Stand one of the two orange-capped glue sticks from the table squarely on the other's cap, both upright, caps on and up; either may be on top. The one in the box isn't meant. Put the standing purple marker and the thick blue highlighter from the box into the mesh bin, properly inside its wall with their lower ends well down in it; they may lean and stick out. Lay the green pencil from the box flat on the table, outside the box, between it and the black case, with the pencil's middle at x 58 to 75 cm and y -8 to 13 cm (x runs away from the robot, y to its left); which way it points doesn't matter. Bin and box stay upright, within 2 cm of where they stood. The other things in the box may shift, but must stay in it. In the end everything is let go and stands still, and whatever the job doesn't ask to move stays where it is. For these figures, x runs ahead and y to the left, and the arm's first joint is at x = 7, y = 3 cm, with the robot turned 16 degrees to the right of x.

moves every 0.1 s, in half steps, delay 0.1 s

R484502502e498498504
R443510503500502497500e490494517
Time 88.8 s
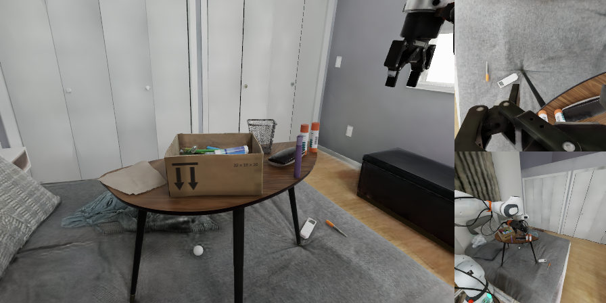C519 R614518423491599509412496452088e652449302

R384520501502502496500e480490534
R318534496504504495500e465486551
R268548483507506495500e453484565
R247558463505506497500e443484569
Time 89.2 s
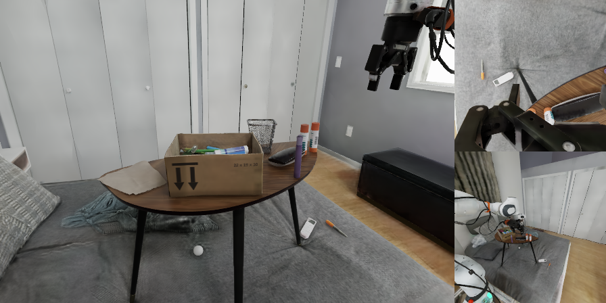C519 R598521422493599510412499452088e650448305

R255560447504506499500e440486567
R292554444502506503500e444490556
R352534460501506504500e457494543
R415514484499506506500e472496527
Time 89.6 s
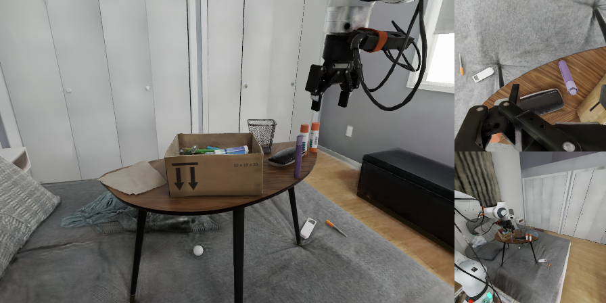C519 R564531412496599513412502453088e643446313

R461498503499504506500
R484490512500504507500
R488488511500504507500
R490490510499504506500
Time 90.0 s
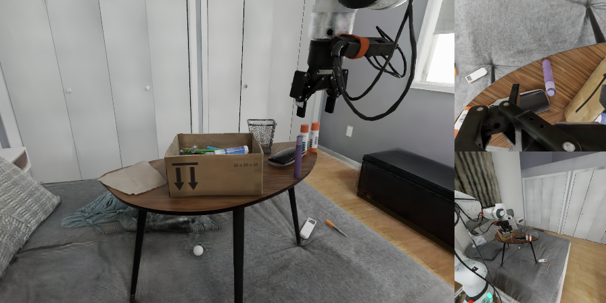C519 R557533410496599512412502453088e640446315

R491492509499504506500
R493494507
R495496506
R496500505
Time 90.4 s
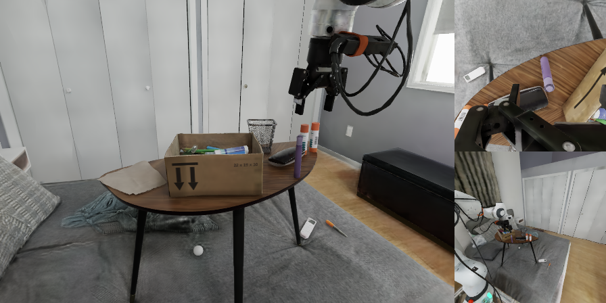C519 R556531411494599512411500454088e640446315

hold
hold
hold
hold
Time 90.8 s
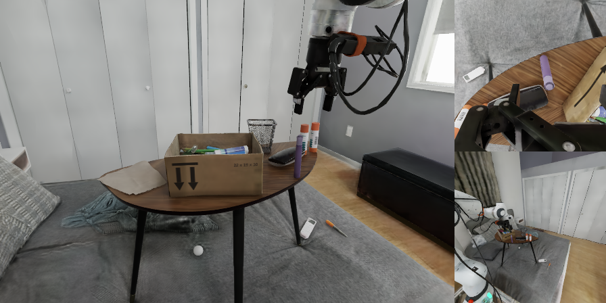C519 R556531412494599512411500455088e640446316

hold
hold
R494524512494500495471
R488550525487500492471
R484566536480500489474
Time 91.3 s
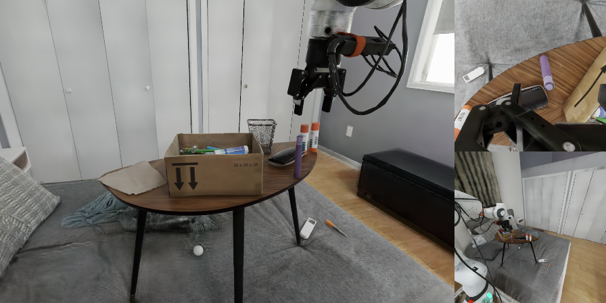C519 R556532412494599511411500455080e639446318

R483576539480500489471
R484572536481498491481
R486560529484496492490
R491536519489496495500
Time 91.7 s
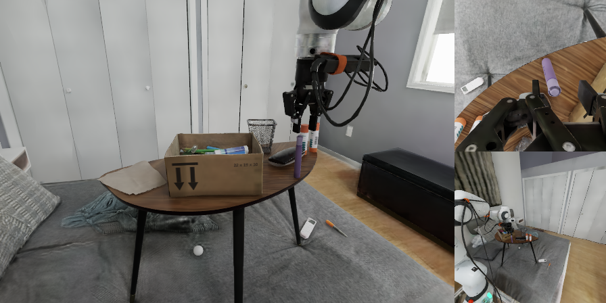C519 R553543417498600504410500456047e632446327

R495526511493494497500
R499520506496494498500
R501520504497494500500
R501520504
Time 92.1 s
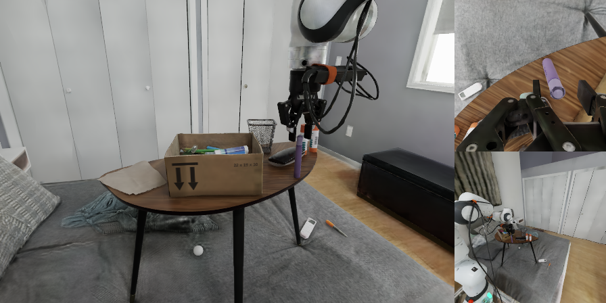C519 R552549419500600501410500457046e628448332

R499520506
R501514504
R502514503
R502516503
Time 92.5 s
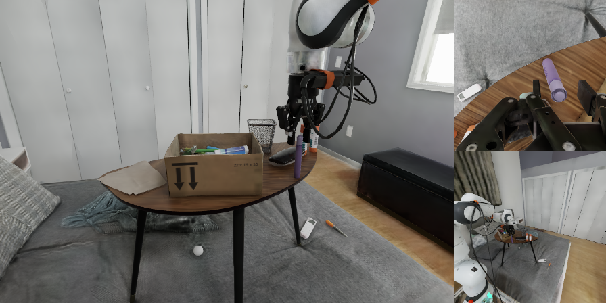C519 R551551420500600500410500457046e627448334

R502518503
R502514503
R503510500
R504506499
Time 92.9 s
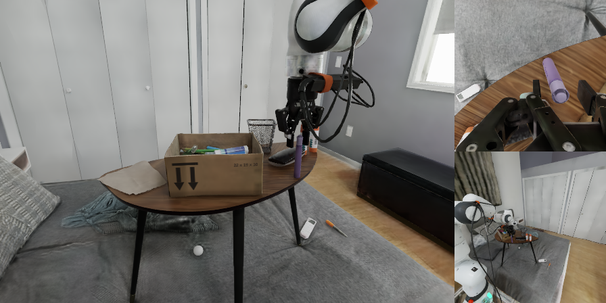C519 R551553421500600500410500457046e626448335

R506502498
R506500498
R505500497
R503500498
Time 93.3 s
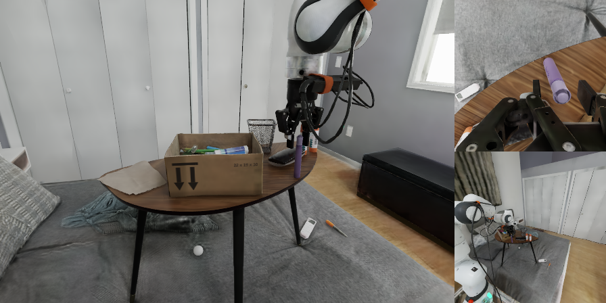C519 R551553421500600500410500455046e626448335

R502500496
R502500496
R501500494
R501500494
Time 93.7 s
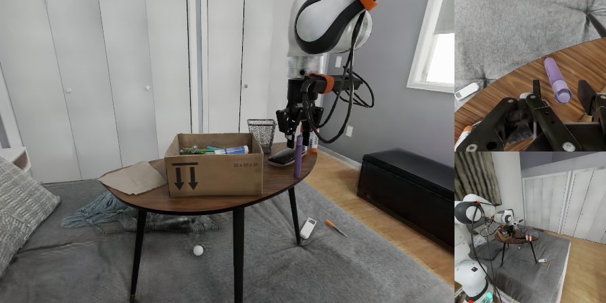C519 R551554421500600500411500454046e626448335

R502500496
R502500496
R502498496
R500498497
R500496497
R500496497
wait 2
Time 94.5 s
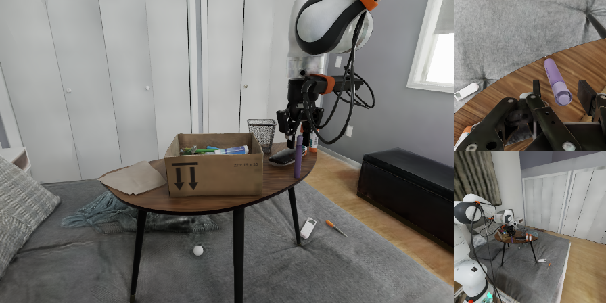C519 R552554421500600500411500454046e626448335

hold
hold
hold
hold
R500502500499500498460
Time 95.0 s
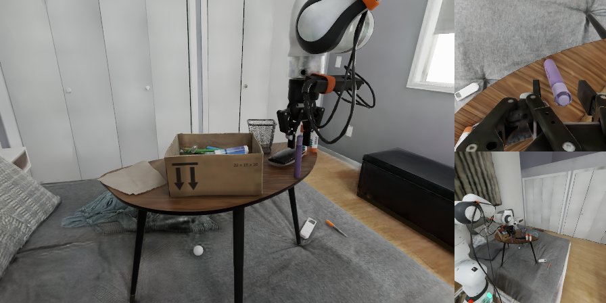C519 R552553420500600500411500454046e627448335

R500502500499500498460
R500502500499500498460
R500502500499500498467
R500502500499500498476
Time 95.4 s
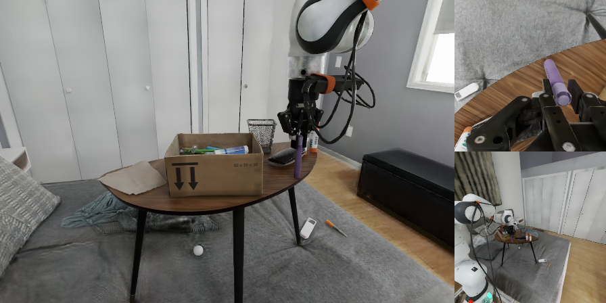C519 R552553420500600500411500454020e627448335

R500502500499500498484
R500502500499500498485
R500502500499500498485
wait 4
R500482500
R500462500
R497418510507496503490
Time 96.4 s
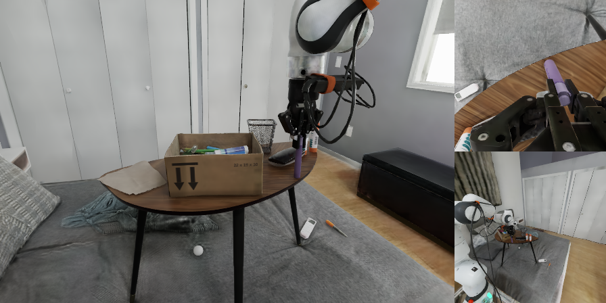C519 R552553420500600499411500454016e627448334

R493380517516490508490
R488354538522486514490
R488344550525482514490
R486354571526480513490
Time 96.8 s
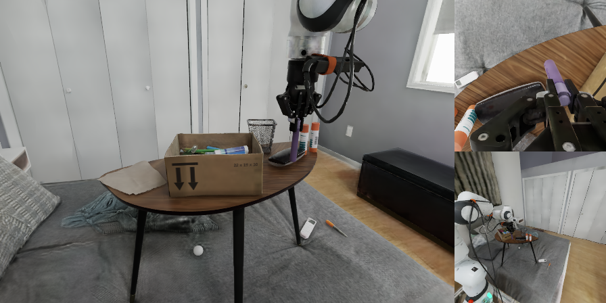C519 R549540423496600505413499451016e629447332

R482368586525478512490
R488412570519484506490
R495452548511490502490
R501482529506494498490
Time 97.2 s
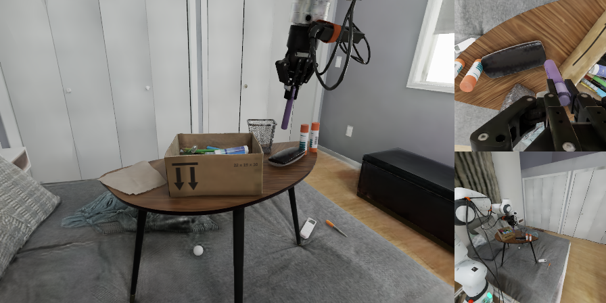C519 R547522432488598515417498445016e631447329

R502494520503494498490
R503496518503496498490
R503492518503496498490
R502492516
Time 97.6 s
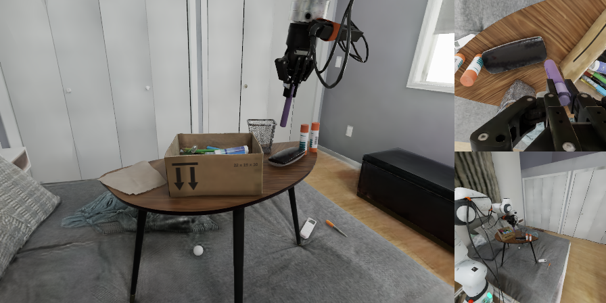C519 R546521433487598516418498443016e631447330

R504494512
R503496508
hold
hold
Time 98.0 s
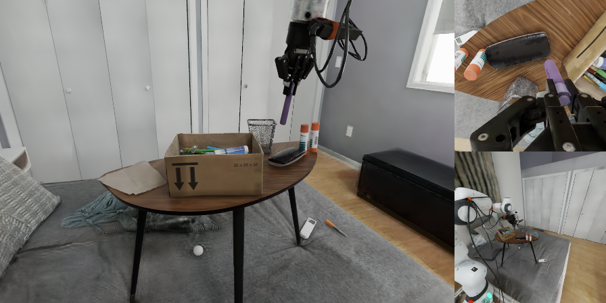C519 R547520436488598517418500443016e630447331

R499500496
R499502496
hold
hold
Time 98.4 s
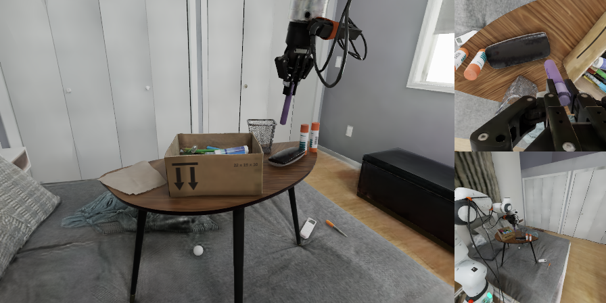C519 R546520435488598517418500442016e630447331

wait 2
R499500506500498500490e498500504
R494496523500490500490e488504518
R487492551499480498490e474510543
R478488584499468498490e457520572
R473490614499458498490e445532600
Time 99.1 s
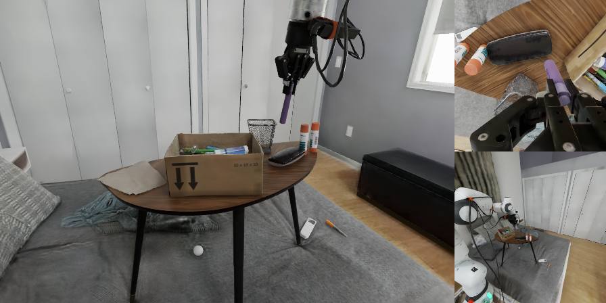C519 R546519438488598517422501438016e629448334

R468494635497450500490e437546623
R466502646494446502490e435558636
R465508645493444505490e438570641
R466512636493446507490e445578637
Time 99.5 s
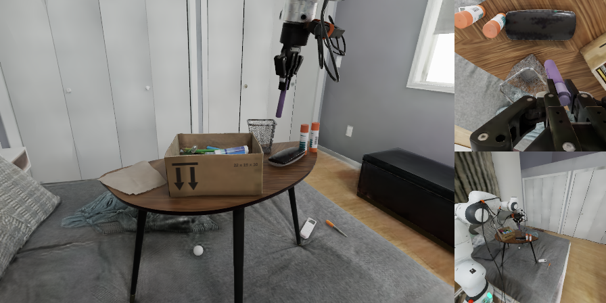C519 R546519456488598514438504421016e622452347

R470514621494450509490e454578623
R473512597497458510490e464570601
R472506568497468510490e473556573
R470498538499480508490e482536544
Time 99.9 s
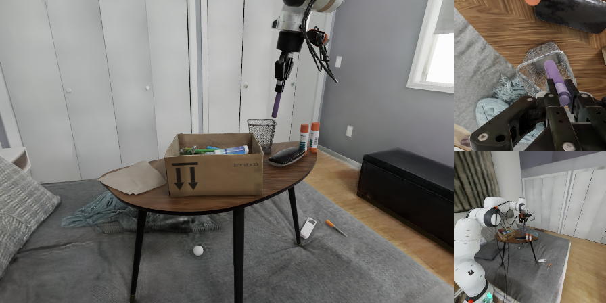C519 R547522473485598509458502409016e617461362

R469492515499488508490
R470488502499494508490
R475488496497496507490
R479490495497496507490
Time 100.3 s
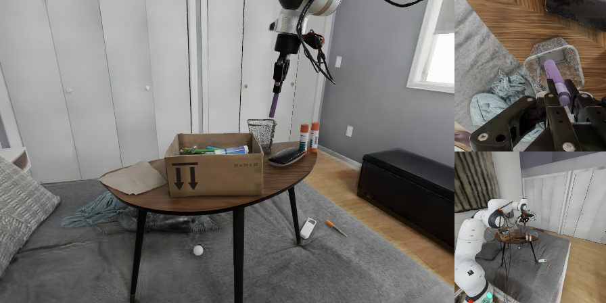C519 R546523477484598509463502407016e616465367

R480494497497496507490
R483496497
R489500498
R493500500
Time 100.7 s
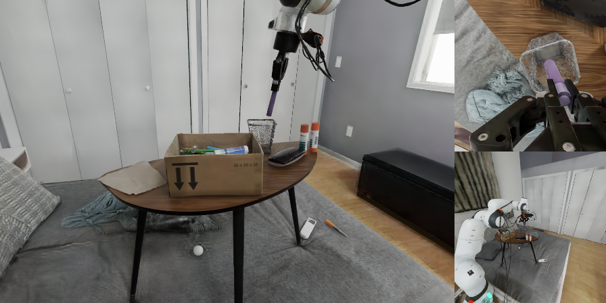C519 R544521476481598507464500407016e615465367

hold
hold
hold
hold
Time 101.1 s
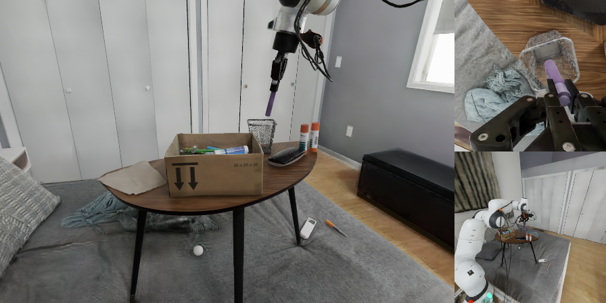C519 R543522476480598507465499406016e615465367

hold
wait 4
R489526498499502496490
R473552497498502494490
R464568498499502491490
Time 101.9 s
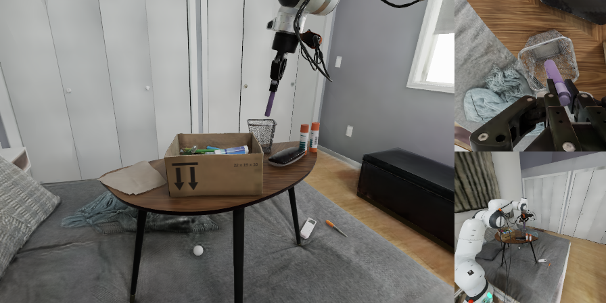C519 R542522476480598506465499406016e614466368

R471586501500504493490
R484594509503504493490
R496592515507506495490
R505566514508506497490
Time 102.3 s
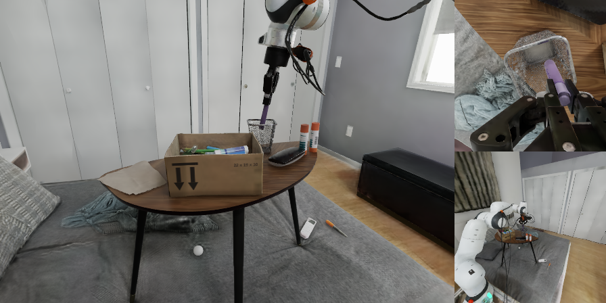C519 R537534474482598503466497406016e611469370

R510556510508504497490
R509546506508504497490
R510544503508504497490
R510542503508504497490
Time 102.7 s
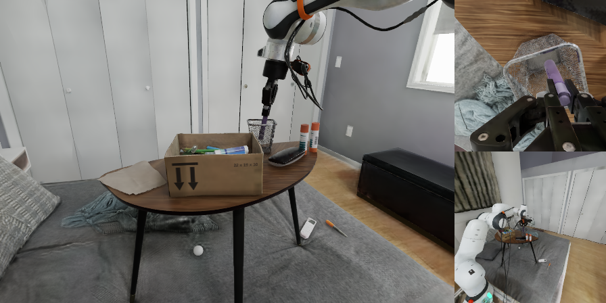C519 R537543475483598503465497406016e611470371

R510540503508502497490
R508534504508502497490
R508526504508502497490
R508524504508502497490
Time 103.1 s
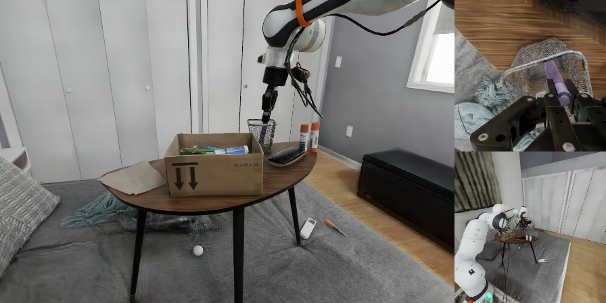C519 R537547475483598503465497406016e611470371

R509524506508502497490
R509526506508502497490
R507524507508502497490
R506518505508502497514
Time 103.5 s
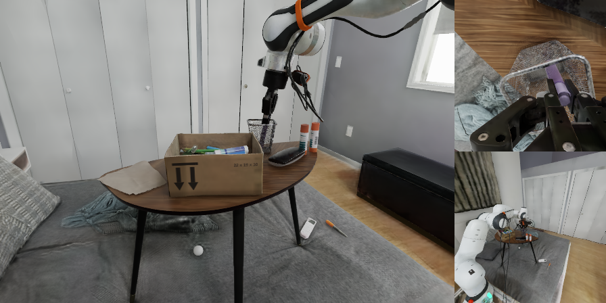C519 R537550475483598503465497406016e611470371

R506514505508502497513
R506510505508502497513
R508508504508502497500
R508508504508502497500
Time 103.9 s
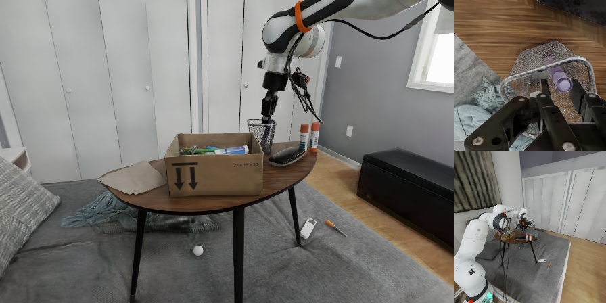C519 R537551475483598503465497406029e611471371

R506506501
R505502497
R504496495
R503492493
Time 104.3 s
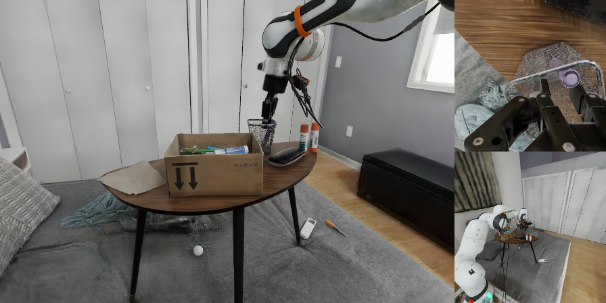C519 R537553477484599506464500407029e611471371

R503492493
R504494495
R502498496
hold
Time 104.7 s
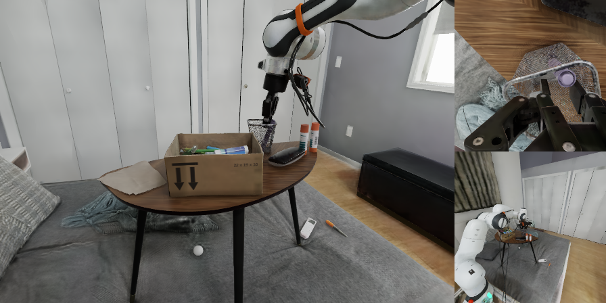C519 R538552476484599507464501407029e611470370

hold
hold
hold
R498500504
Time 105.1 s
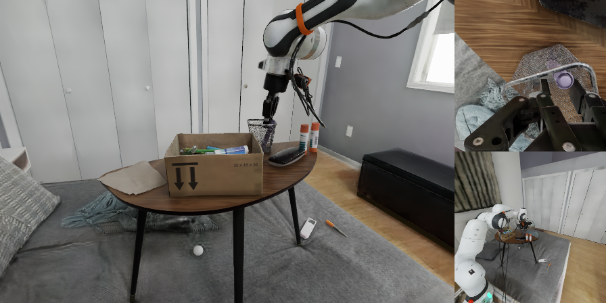C519 R538552475484599506464500407029e611469370

R498500504
R498500504
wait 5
R500458497500492507500
R501416492501482512500
R495404465502476516500
R486408434499472520500
R483430414495474518500
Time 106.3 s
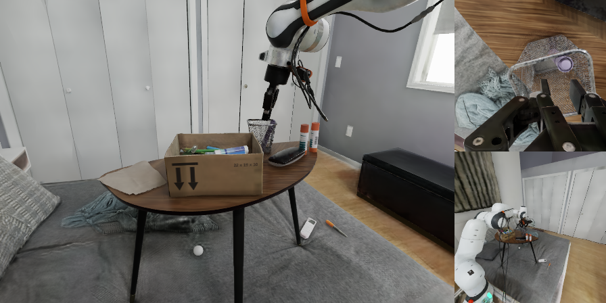C519 R537543476479597509469502405029e613467368

R478462393494474516500
R477486387495476513500
R477498387496478512500
R475502388498478514500
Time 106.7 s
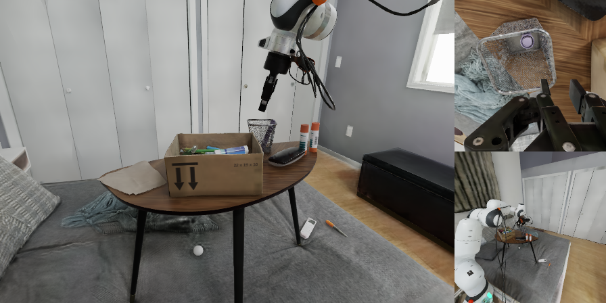C519 R532536465472596505480499402029e617461362

R475502388499478516500
R477500391502480516500
R480498392502480516500
R480498392502480516500
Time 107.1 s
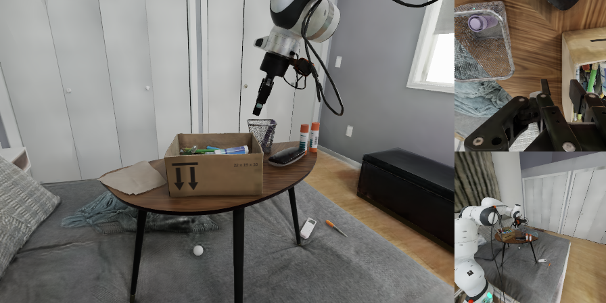C519 R525537451466594502489498401029e619456355

R481498393502480516500
R481504396502480516500
R482512398502480516500
R482514405502482516500
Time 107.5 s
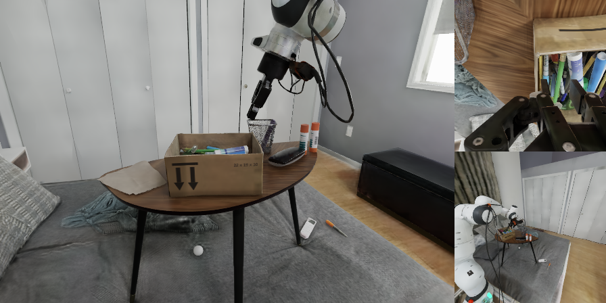C519 R520537437460592498499498400029e621453348

R491512428502486513500
R493512439502488510500
R495510447502490510500
R494510450502490510500
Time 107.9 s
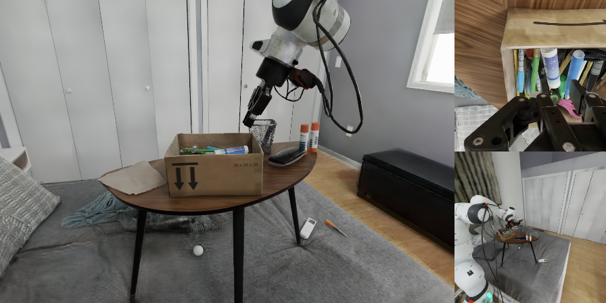C519 R517540427456590496506498400029e622451343

R493510456501492509500
R495506462501492509500
R496504466501494509500
R496502471501494509500
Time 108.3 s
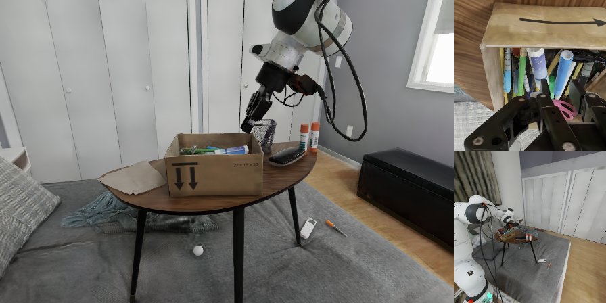C519 R516542422454589495509499400029e622450341

R498500472501494509500
R498500472501494509500
R496498473502494506500
R499496478502496506500
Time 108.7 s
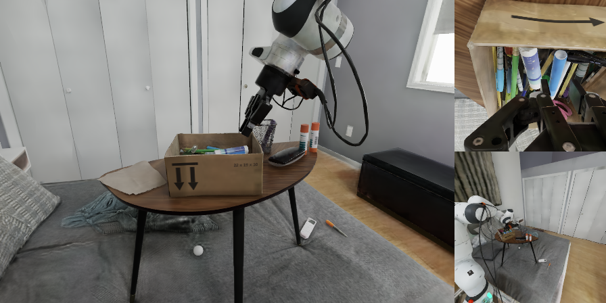C519 R515544420453588494512499401029e622450340

R500494483502498506500
R501492487502498506500
R502492489
R502492489
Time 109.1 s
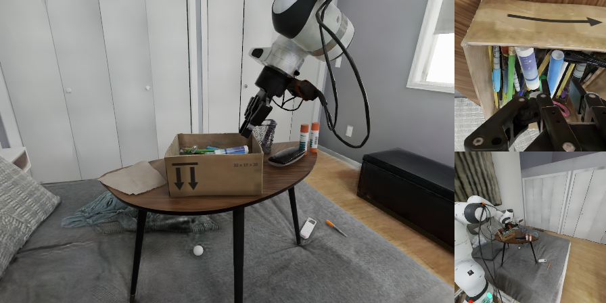C519 R515544418452588494512500401029e623450340

R502492489
R503494490
R503494493
R503496498
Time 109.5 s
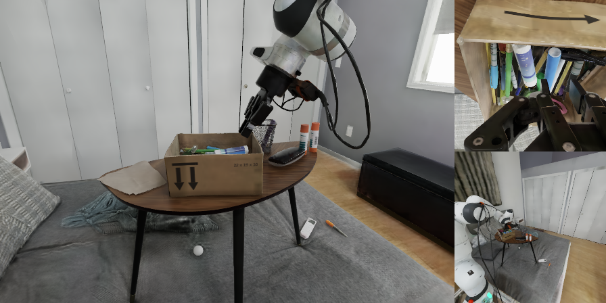C519 R514543417451587494513500401029e623450339

hold
hold
hold
R497502502
